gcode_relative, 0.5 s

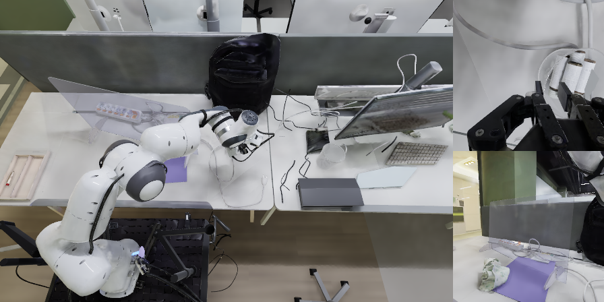R 527 -520 97, 13 9 -99, 91 38 15, 28. Camera 5 -464 1106, 44 1 -90, 1 -100 -1

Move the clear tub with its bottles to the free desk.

G91 G1 X-0.1 Y0.7 Z-22.1 A0.1 B0.1 C0.1 S27.2
